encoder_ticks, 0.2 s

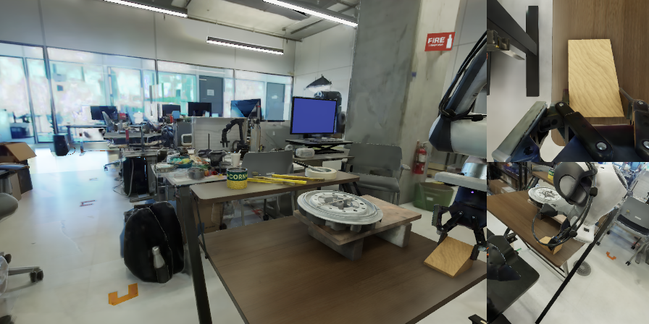R joints 4 51 -30 -108 57 129 21, 514 -182 35, -3 35 -94, 100 8 0, 61. Camera 243 530 358, 89 -40 -20, -40 -91 2
2089,2627,1712,816,2697,3518,2284,61

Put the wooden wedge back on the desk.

2094,2622,1708,812,2692,3520,2290,81
